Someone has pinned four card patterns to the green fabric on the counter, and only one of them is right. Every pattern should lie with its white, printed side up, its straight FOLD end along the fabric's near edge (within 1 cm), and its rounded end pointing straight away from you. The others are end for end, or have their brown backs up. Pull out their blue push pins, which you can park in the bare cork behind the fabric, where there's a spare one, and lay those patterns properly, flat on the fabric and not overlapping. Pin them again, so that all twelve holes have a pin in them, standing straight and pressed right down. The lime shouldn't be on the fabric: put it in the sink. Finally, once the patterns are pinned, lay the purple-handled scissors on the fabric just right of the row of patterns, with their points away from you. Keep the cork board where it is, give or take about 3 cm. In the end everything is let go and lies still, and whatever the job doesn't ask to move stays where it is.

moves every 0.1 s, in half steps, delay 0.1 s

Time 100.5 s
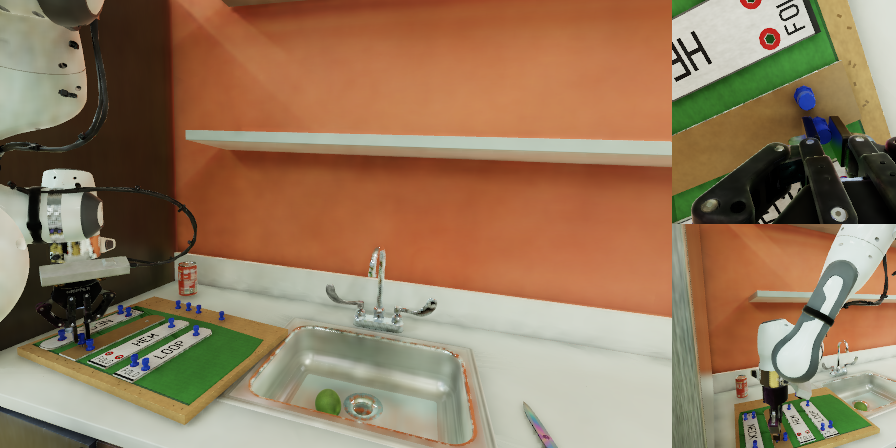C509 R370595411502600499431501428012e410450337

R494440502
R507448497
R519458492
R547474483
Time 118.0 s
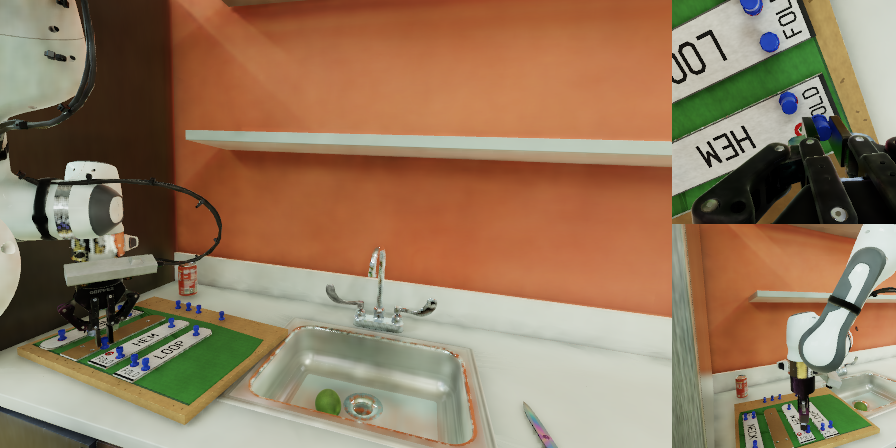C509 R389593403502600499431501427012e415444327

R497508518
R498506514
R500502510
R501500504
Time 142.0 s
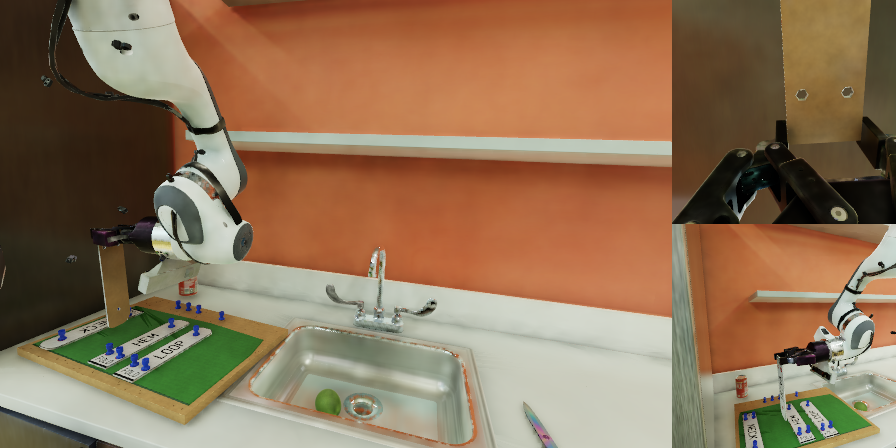C509 R379541423406500534466500406052e432446327

R504510540512506531490
R503506533509504521490
R504500527507504515490
R503498523506502513490
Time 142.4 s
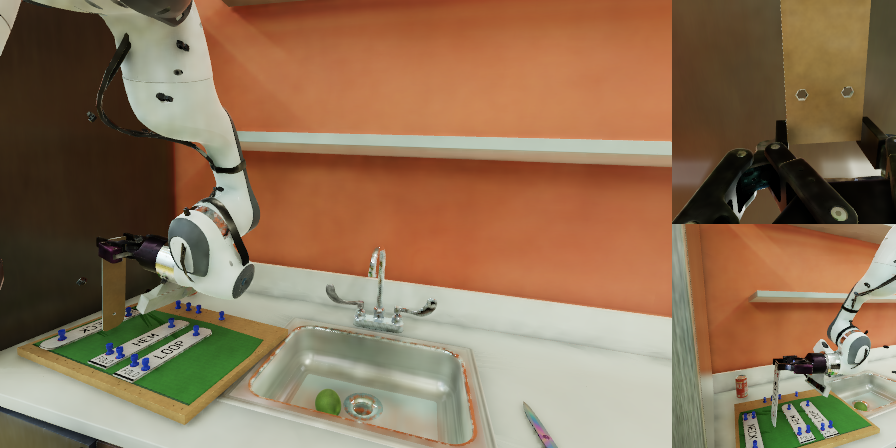C509 R379545426407490535465500406052e438452337

R503498520506502513490
R504500517504502512490
R502498516503502510490
R503494513503502510490
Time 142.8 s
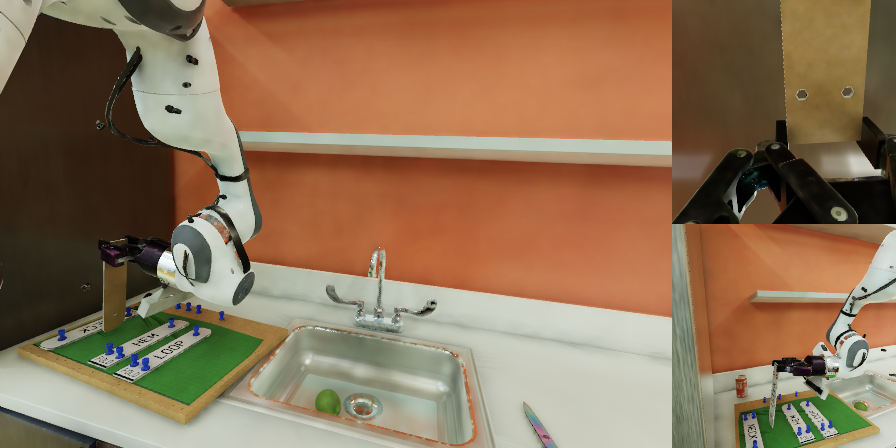C509 R379547427407487535465500406052e440454340

R503490513503502507490
R503488513503502507490
R503486513503502507490
R502486512503502507490
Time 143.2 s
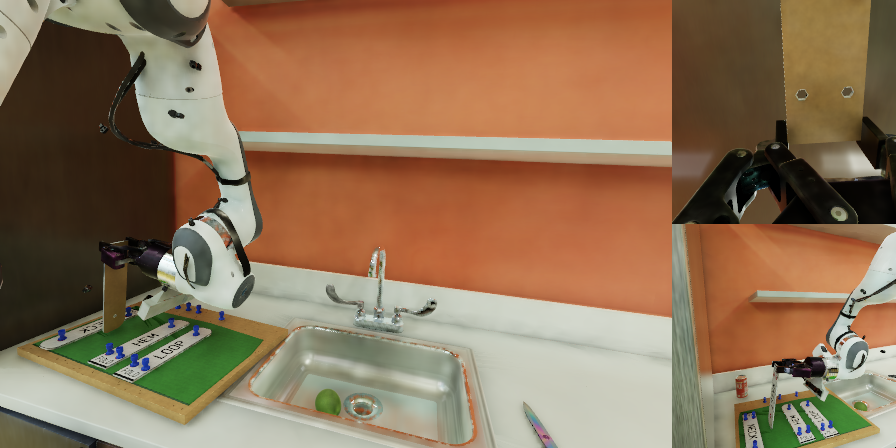C509 R379547427407486535465500406052e440455340

R503490510502502506490
R502494509
R501498507
hold
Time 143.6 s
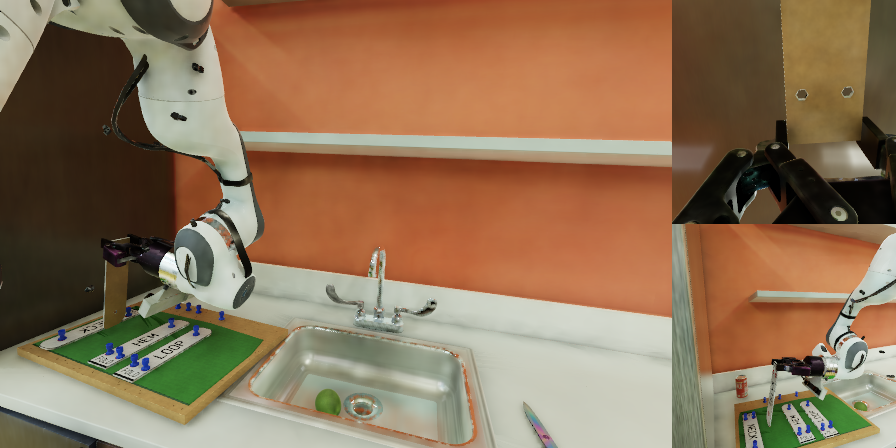C509 R380545428408484535464501407052e441456341

hold
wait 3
R500514497
R505530496
R526538487
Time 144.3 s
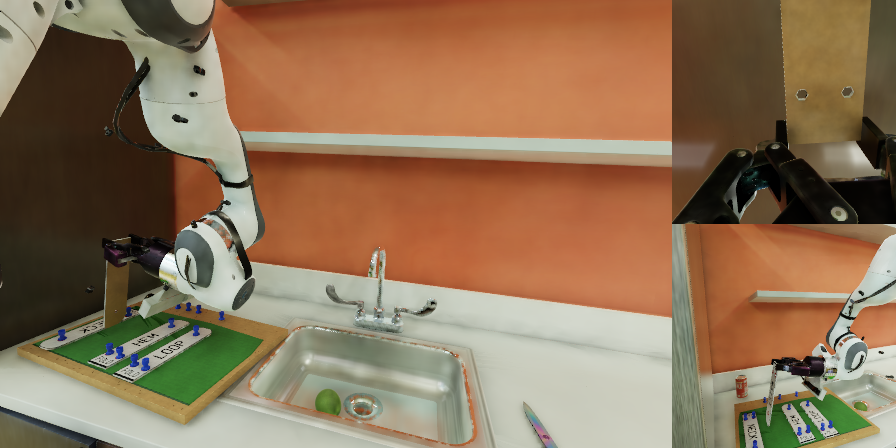C509 R380546429408483536463501407052e442456342

R543542481
R566540470498498494490
R580538462497496490490
R568534466496496488490
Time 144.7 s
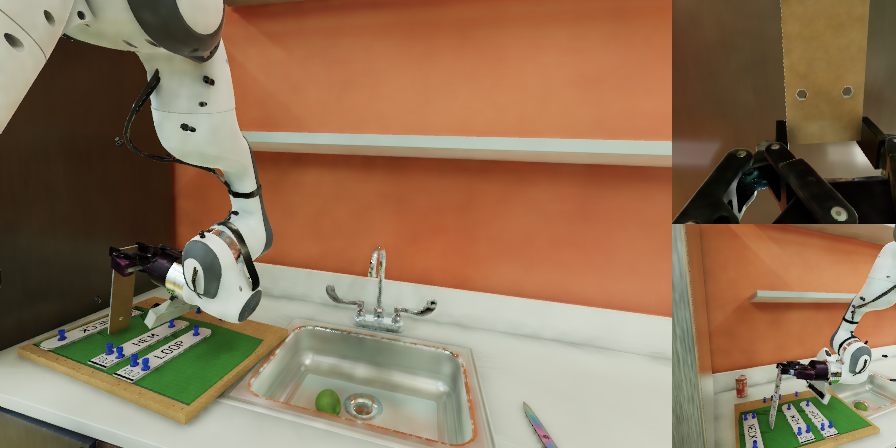C509 R386550427409483538462500408052e444458343

R571538464491496476490
R571542461487496467490
R567542459481494454490
R563542463476496445490
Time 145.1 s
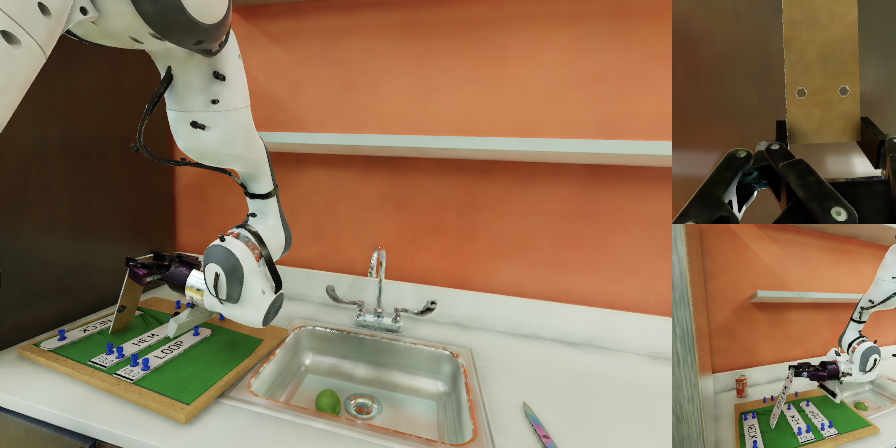C509 R398555423408492538462501407052e445457340

R557538462475496440490
R553534460474498439490
R552534459473498437490
R549536458471500438490
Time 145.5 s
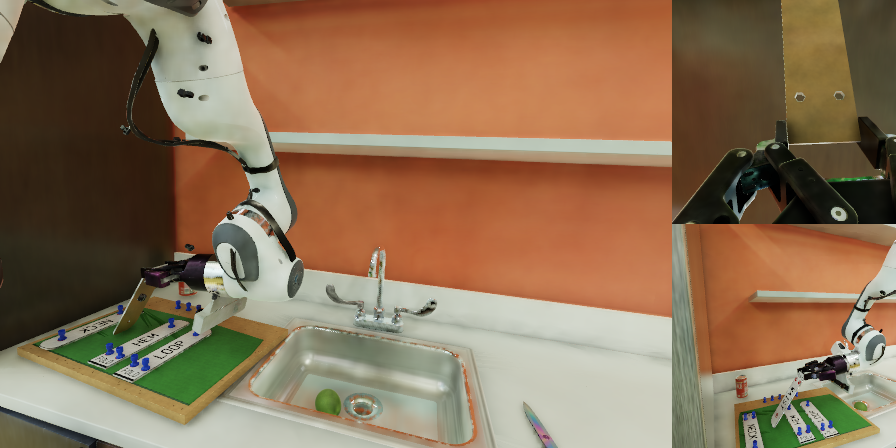C509 R406560421409519536463502407052e441451333

R547538460473500440490
R546540458473500440490
R549542458474500439490
R550542457474500439490
